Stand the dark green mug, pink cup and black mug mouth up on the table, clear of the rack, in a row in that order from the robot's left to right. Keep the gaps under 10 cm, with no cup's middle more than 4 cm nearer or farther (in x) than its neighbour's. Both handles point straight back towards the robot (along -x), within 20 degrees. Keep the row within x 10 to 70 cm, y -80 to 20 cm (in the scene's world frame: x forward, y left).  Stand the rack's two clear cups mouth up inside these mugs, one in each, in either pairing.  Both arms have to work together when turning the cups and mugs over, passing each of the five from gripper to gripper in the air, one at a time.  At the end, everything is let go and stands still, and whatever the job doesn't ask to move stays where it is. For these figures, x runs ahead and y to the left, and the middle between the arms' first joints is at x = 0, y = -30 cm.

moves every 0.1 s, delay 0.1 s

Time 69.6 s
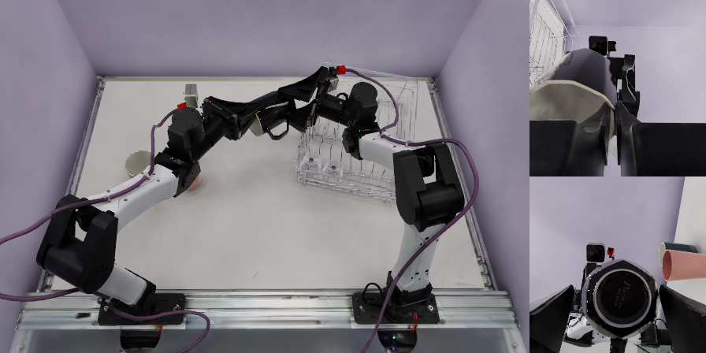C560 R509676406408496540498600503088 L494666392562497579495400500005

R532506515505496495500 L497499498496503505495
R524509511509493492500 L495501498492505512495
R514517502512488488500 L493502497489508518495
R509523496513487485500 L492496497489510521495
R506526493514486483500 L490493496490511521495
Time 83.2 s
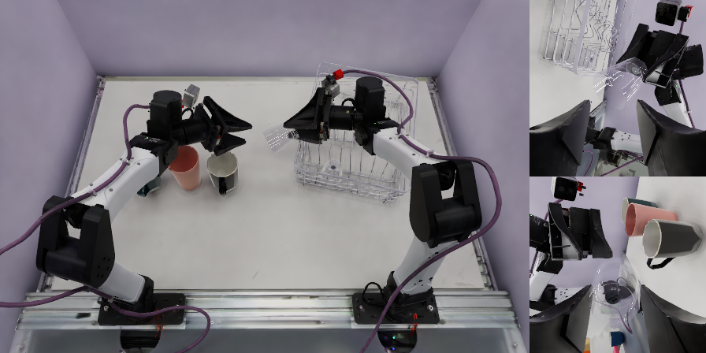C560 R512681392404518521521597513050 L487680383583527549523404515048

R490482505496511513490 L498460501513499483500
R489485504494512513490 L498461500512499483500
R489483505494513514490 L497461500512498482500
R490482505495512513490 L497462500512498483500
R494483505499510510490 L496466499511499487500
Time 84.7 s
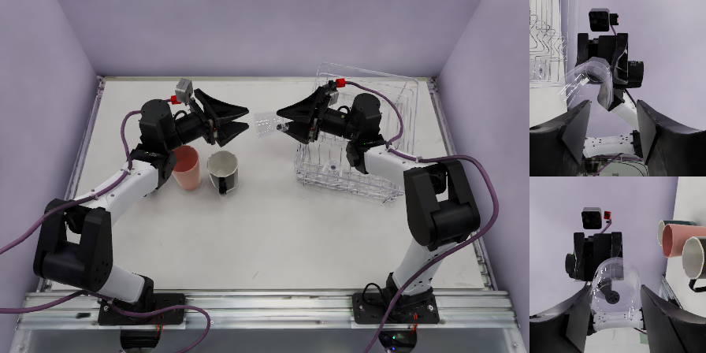C560 R508676393407501537501600499050 L487666384584498554496400502048

R500503500 L500503501
R500502500 L500503501
R500502500 L500503501
R500502500 L500503501
R500502500 L500503501
R500502500 L500503501
R500502500 L500503501
L500503501
R500502500 L500503501
L500503501
L500503501
L500503501
L500502501
L500502501
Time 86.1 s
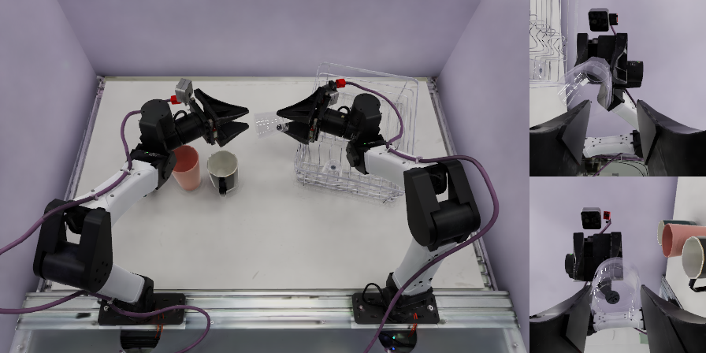C560 R508676393407501537501600499050 L487666383584498554496400502048

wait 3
L504500502
L508499502
L514498503
L519497504
L519495503
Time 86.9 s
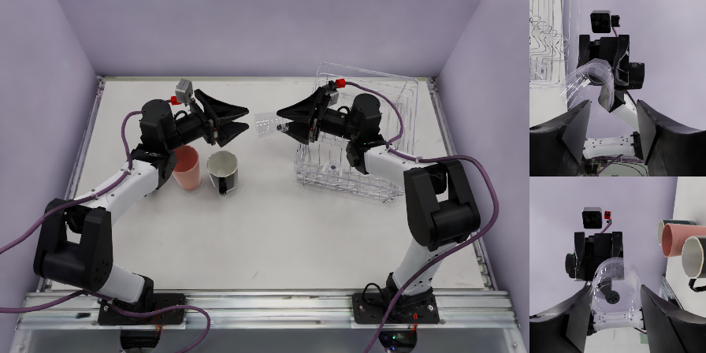C560 R508676393407502537501600498050 L487667384584499555497400504048

L519492503
L516488504
L515486505503500499500
L516487504503500499500
L513486504503500499500
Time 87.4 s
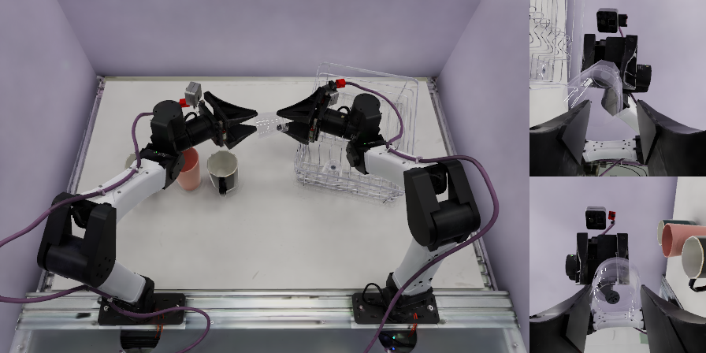C560 R508676393407502537501600498050 L492670384584501554498400506048

L513488503503501498500
L513489503503501498500
L512489503504501498500
L511486502504501498500
L509483502505501498500
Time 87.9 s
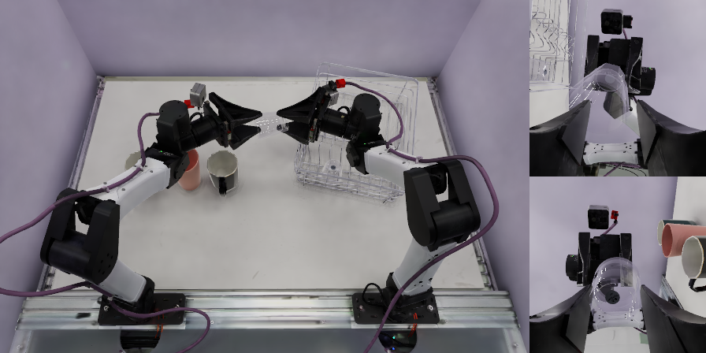C560 R508676393407502537501600498050 L494672385584503554499400508048

L507481502505501498500
L507481501505501498500
L507482501505501498500
L507485500504501498500
L504491500503501498500
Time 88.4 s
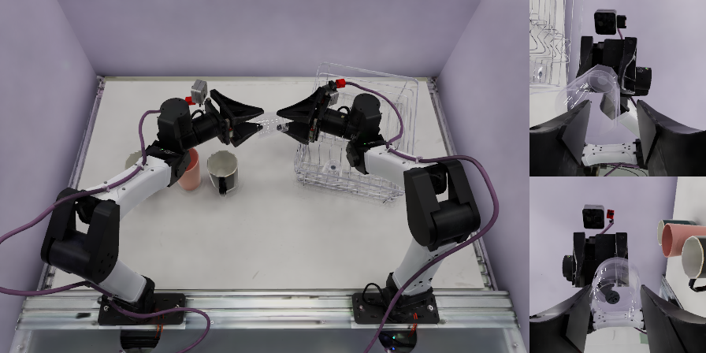C560 R508676393407502537501600498050 L495669385584501554498400505048

L502496500
L500498501
hold
hold
hold
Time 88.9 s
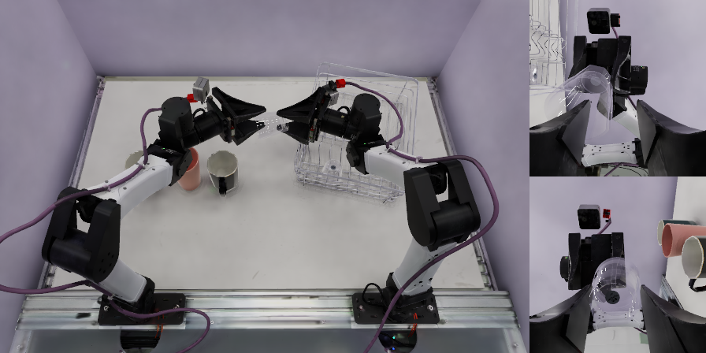C560 R508676393407502537501600498050 L496667385584499554497400503048

L500500500499500500460
L500501500499499500460
L499501500499499500461
L499499500500500500489
R500503500 L499498499501500500494
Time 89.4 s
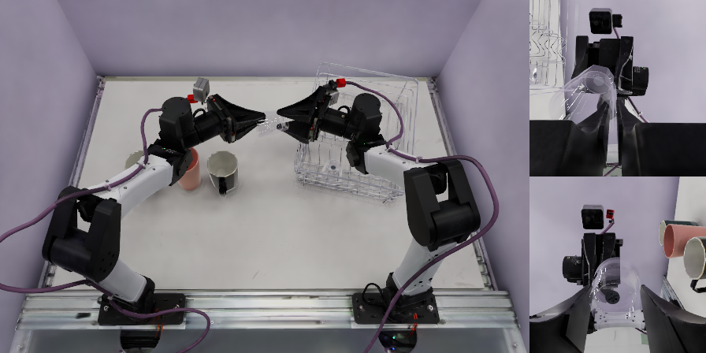C560 R508675393407501537500600498050 L496668386584499554497400504006

R500503500 L499498499502500501494
R500503500 L500498499502500501494
R500503500
R500503500
R500503500
R500503500
R500503500
R500503500
R499502500
R499502500
R499502499
R500502500
hold
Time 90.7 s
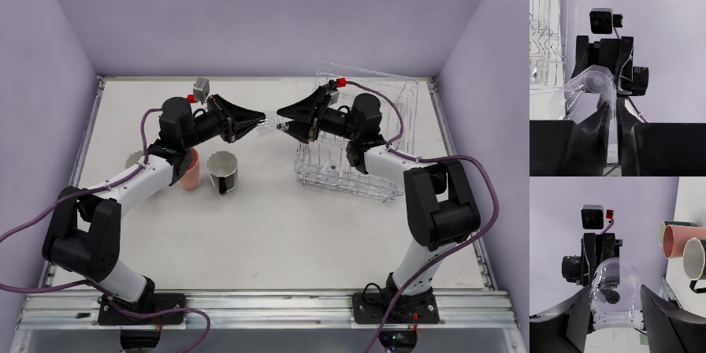C560 R508675393407501537501600499050 L496668386584499554497400504006

hold
L499498500
L500498500
L500497500
L500497499
L499497500
L500497500
L500498500
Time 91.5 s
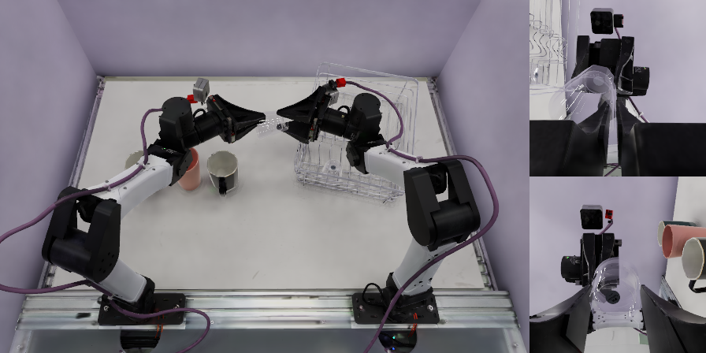C560 R508676393407501537501600499049 L496668386584500554497400504006

L500498500
L500498500
L500498500
L500498500
L499498500
L499498500
R500501499500500500516 L500498500
R500501499500500500516 L500498500
R500501499500500500515 L499498501
R500496500 L500500501497500498494
R500494500503501501500 L500500501496500497494
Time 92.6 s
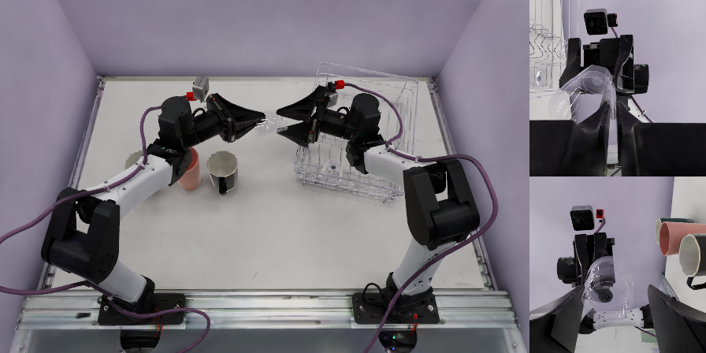C560 R508678393407503536502600496065 L496667386584499554500400499006

R500494500503501501500 L500500501495500497494
R500494500503501501500 L500500501496500497494
R500495500503500501500 L500501501496500497494
R500495500 L501501500497500498494
R515497502502500500500
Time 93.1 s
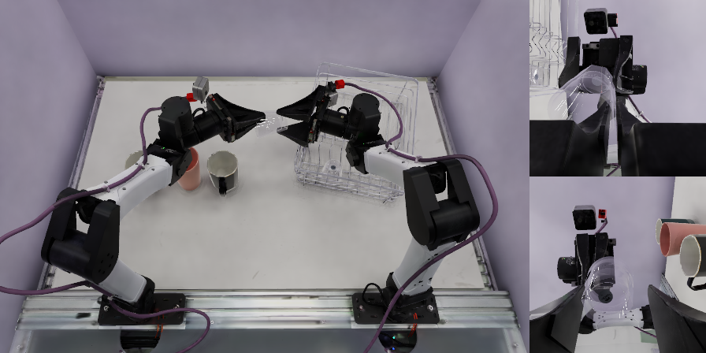C560 R508677393407503536502600497065 L496667386584499554498400502006

R530498504501501498500 L501502500
R536499503 L500503501
R537502502501502494500 L485504501499501506494
R529504497500501490500 L470506500498502512494
R521504491501500488500 L459508498496503517495
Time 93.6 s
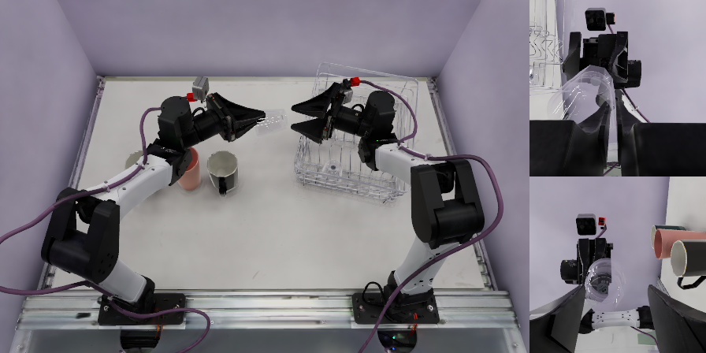C560 R518678396408505540504600497065 L495666386584499554497400503006

R517504488501500485500 L450510496495503521495
R515504489501500483500 L451514490494506523495
R515504492502502482500 L457522486491508524495
R515504494502503480500 L457529484488508525495
R515507494502504479500 L456533482487508525495
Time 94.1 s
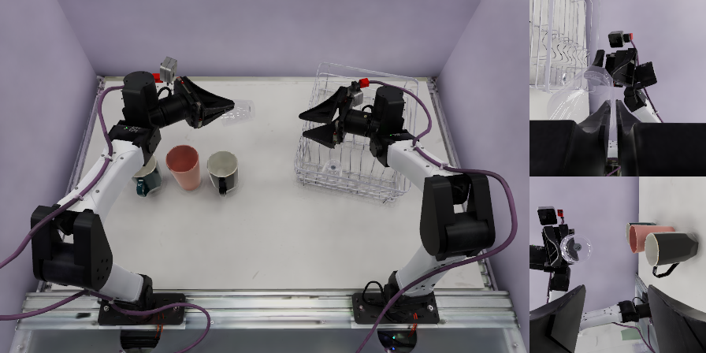C560 R523681393411521540521598497065 L477662389582514556517401500006

R515507495501504480500 L460533481487508523495
R517508494501504479500 L459536481485509523495
R518508494501505478500 L458541481483509524495
R517505494502504480500 L464541481483509520495
R517504493502505479500 L461541478484508521495
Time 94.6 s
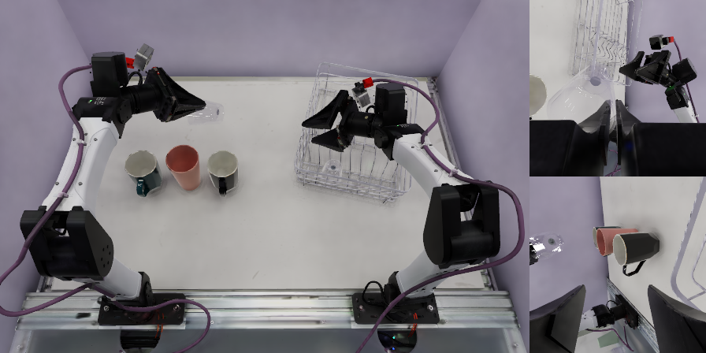C560 R528687392421543544546589495065 L459664390575539553545411502006

R518504493502505477500 L460540477484508523495
R515502494502504481500 L466534479485507520495
R516503493503504479500 L463535480486507522495
R516505492502503477500 L460539477485506524495
R512501493502503481500 L469535478485506519495
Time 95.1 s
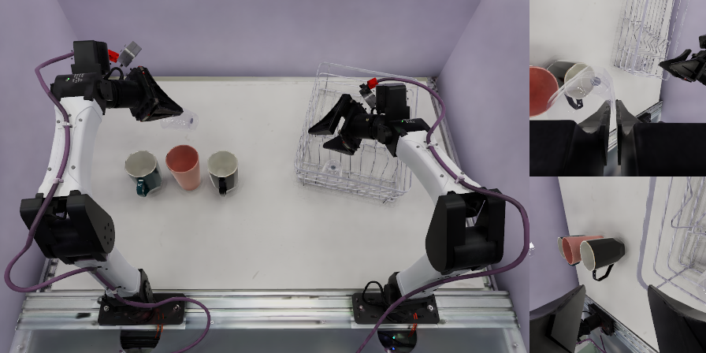C560 R533690390435559548563577492065 L448669389566557549563423504006

R514499494503503479500 L466535479485505521495
R516501493503504477500 L464537478485506523495
R519503492503505474500 L461540479486506526495
R521504492503505472500 L458543479486506529495
R522505493503506471500 L461547478486505530495
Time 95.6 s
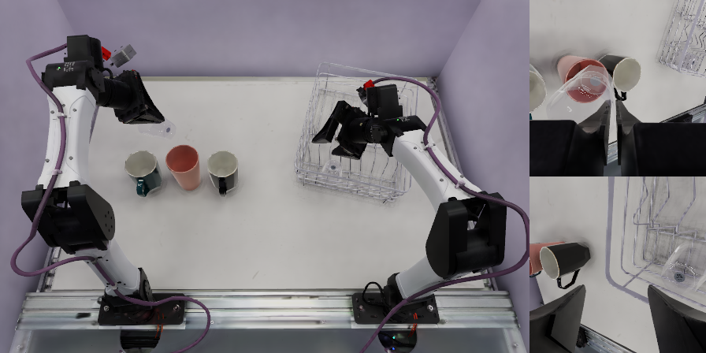C560 R537695388454573550581558489065 L435676388550574545582443504006

R522506495503506471500 L465547479486505529495
R518501497503505478500 L475541479486505522495
R516500498503505480500 L481543479486505520495
R514500500503505482500 L487540480488505518495
R511501500503505483500 L490540481488505517495
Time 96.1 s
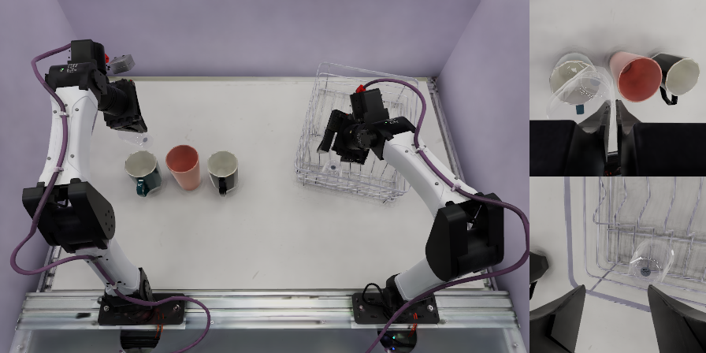C560 R541699386478583552593534486065 L424685387526587541595469505006

R508501500503504485500 L491534481489505516495
R509503501502504486500 L492523482491504511495
R509505500501504487500 L495517482492504507495
R509508500500504487500 L497515481492503504495
R508510499499504487500 L499514480491503503495
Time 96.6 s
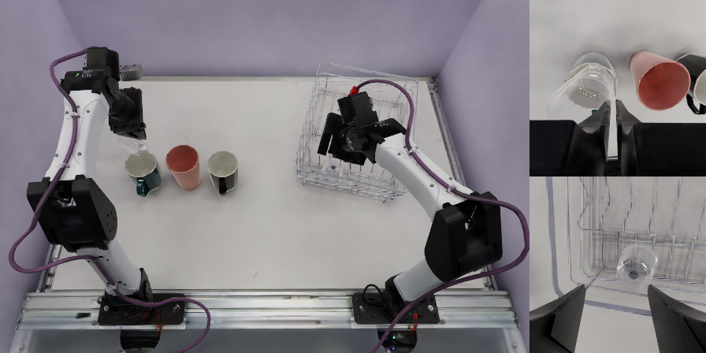C560 R542701386493583555597519484065 L421692387515591539598482504006

R508510498499504487500 L500514479491503502495
R507508498499503489500 L501513479491503502495
R507505498499503491500 L501511480491503501495
R507503498499503494500 L502506483493502501495
R506502498499502495500 L501503488495502500495
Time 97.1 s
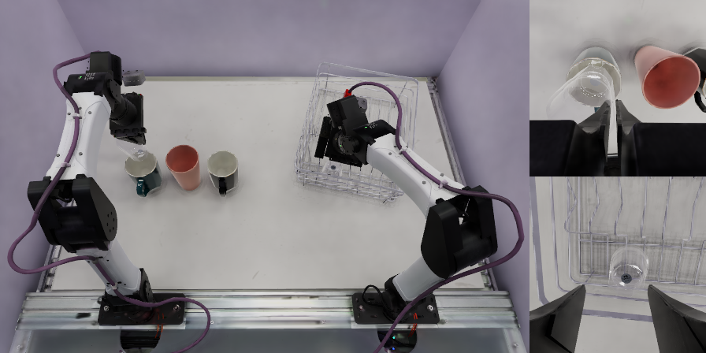C560 R543703386501583556598511482065 L421694384514593534599484504006

R504501498499502496500 L501502492497501500495
R504501497499502497500 L501501495
R503501497499501497500
R502501498
R502501499
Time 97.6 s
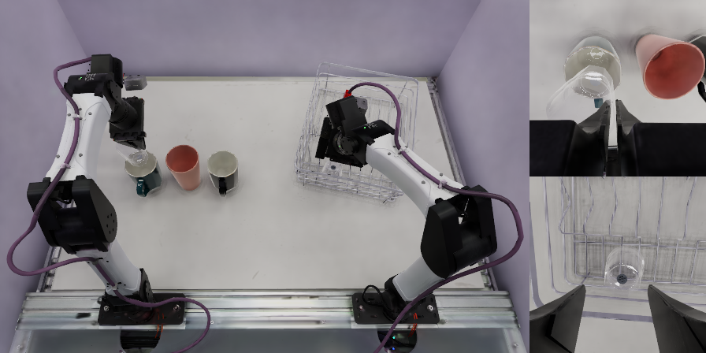C560 R544703385504583555598508481065 L421695381514594531599485503006

hold
hold
R499498501
R499497501
R499498501
R499497501
R499498501
R499498501
R499498501
R499498501
R499498501
R499498501
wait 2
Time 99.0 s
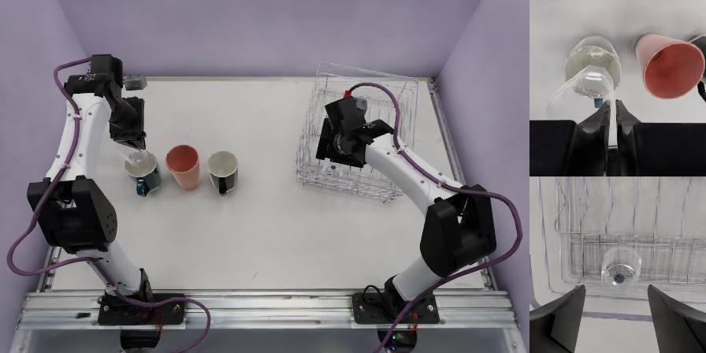C560 R544703385505583555598506481065 L421695381514594531599485503006

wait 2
R501506502498500500500 L500515501
R502512504496500499500 L500530500
R502515505495500498500 L501535500
R503520504494500498500 L500535503
R503520501494500498500 L500529509504500500495
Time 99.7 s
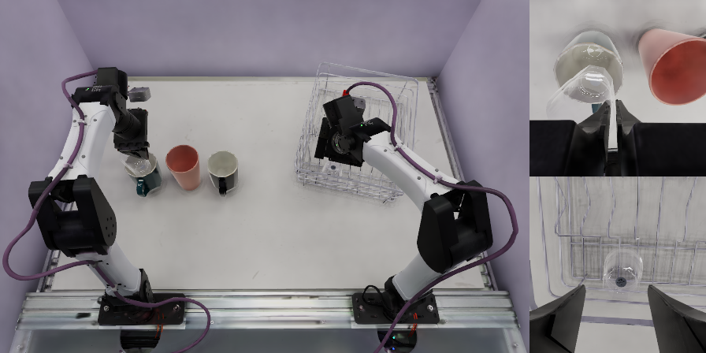C560 R544705386506584553598505481065 L421704379514595528599484503006

R503518499494500498500 L500527509504500500495
R503515499495500498500 L500522508504500500495
R503515499495500498500 L500518508503500500495
R503514499496500499500 L500515507
R503513498496500499500 L500513506
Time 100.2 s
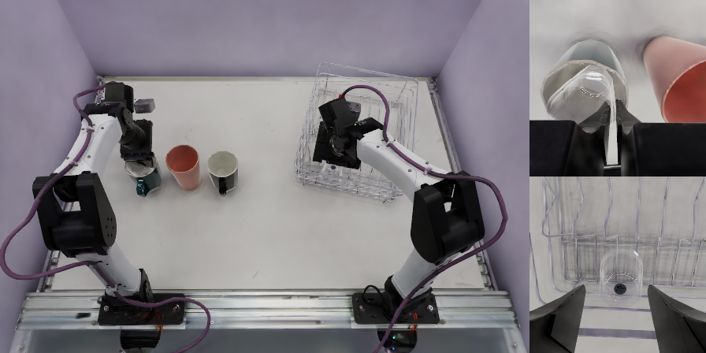C560 R544711387508587549598502481065 L421714379514595529599484503006

R503512498496500499500 L500512505
R503512498496500499500 L500512504
R503513498496500499500 L500511503
R503513498496500499500 L500512503
R503513499496500499500 L500514502
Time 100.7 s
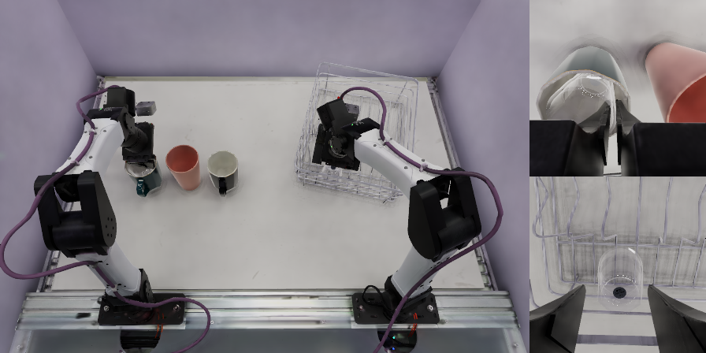C560 R544713386509588547598500481065 L421717380514594531599484502006

R503511499496500499500 L500511502
R503509499497500499500 L500509502
R503506499 L500507502
R503504499 L500507501
R503504499 L500507500
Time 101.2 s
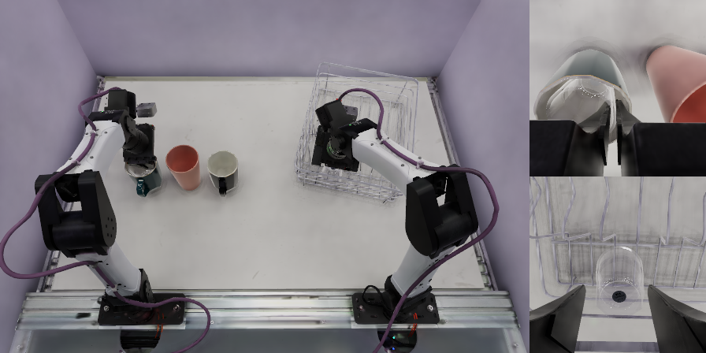C560 R544715386510589545598499481065 L421718381514594532599485502006

R503504499 L500507500
R503504499 L500507500
R502504499 L500506500
R501503499 L500506500
R501503499 L500504500
R501502499
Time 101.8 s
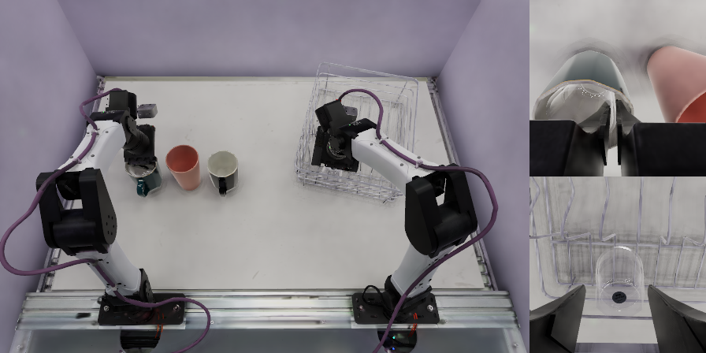C560 R544716386510589545598499481065 L421720381514594531599484502006

hold
hold
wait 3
R502500499500500500460 L500499500500500500514
R503500499500500500460 L500499500500500500506
R503500499500500500460 L500499500500500500505
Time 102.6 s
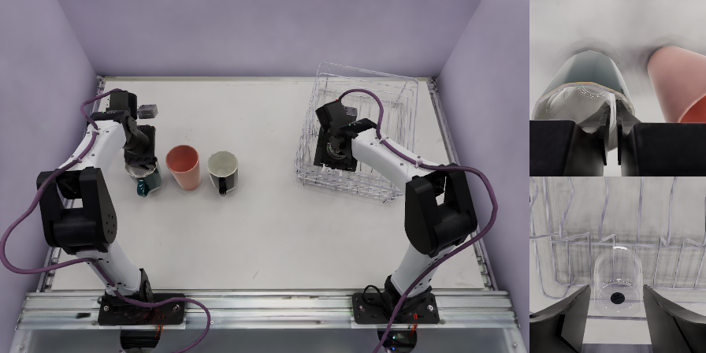C560 R544716386510589544598499481051 L421720381514594531599484502010

R502500498500500500460
R502497499500500500460 L500484500
R502494499500500500460 L500469500
R502493499 L500465500
R502480499 L503456500501500498500
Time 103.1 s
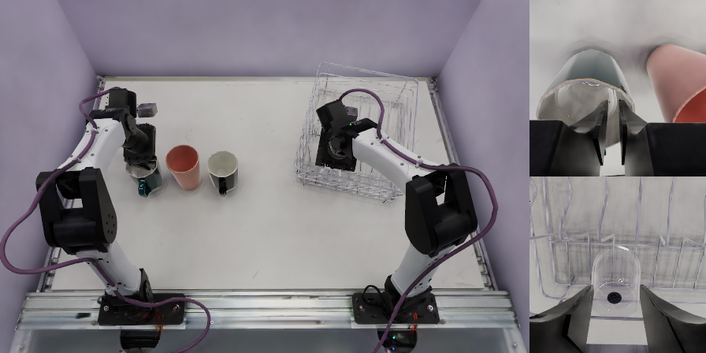C560 R544716386509589544598499481048 L421716382514594531599485502012

R502467499 L506454496500499497500
R501452501500499500490 L510455493500499494500
R500444501501498500490 L513458494500498492500
R501441499501497500490 L516465492500499490500
R502443496500493500490 L519468491500498488500
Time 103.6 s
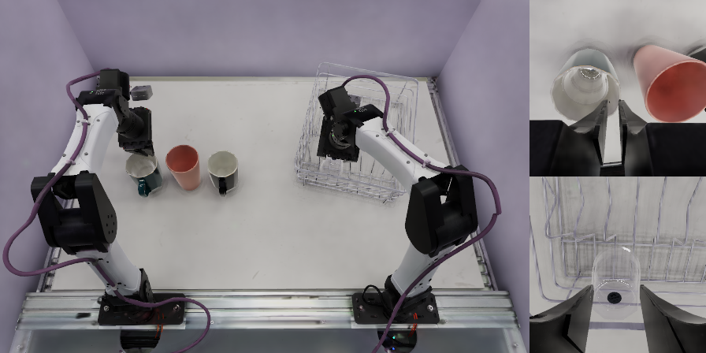C560 R544705388509589544598499482048 L423705383518593532598480503011

R503444494499490500490 L522468493501498487500
R503446494499487500490 L523469494502498486500
R499449494499486504490 L528465495503498483500
R495455494498485507490 L532462496504497481500
R488469494497487514490 L535458496504497479500
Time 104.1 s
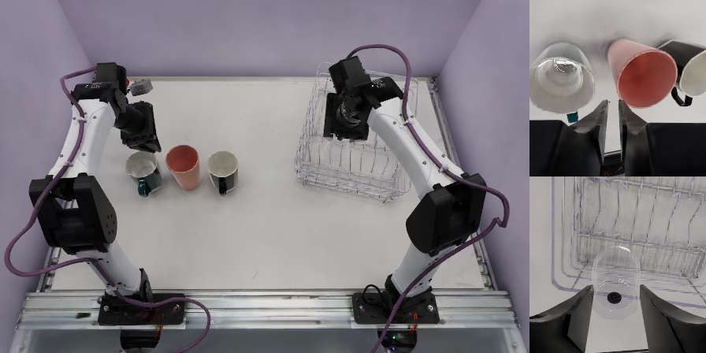C560 R544685390502588547600502493048 L430699382531590532594466506011

R482482495496489519490 L537456497505497478500
R476493495494491523490 L537456496506497477500
R472495496495493526490 L537459496506497477500
R469493498496493528490 L537462497506497476500
R467493501497494530490 L538466499507497476500
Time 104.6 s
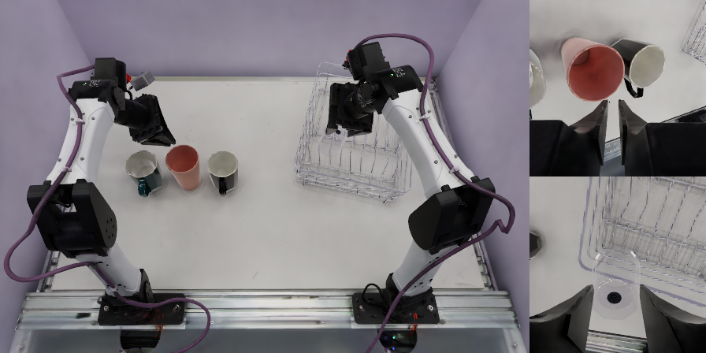C560 R540680389476588541597525503048 L442688383551578537581443509011

R466492502498495531490 L538472498506497476500
R465490503498496532490 L538476498505498476500
R464487503499496533490 L537475500506498476500
R464483504500496534490 L536473501507497476500
R465481504501496534490 L536472501507497476500
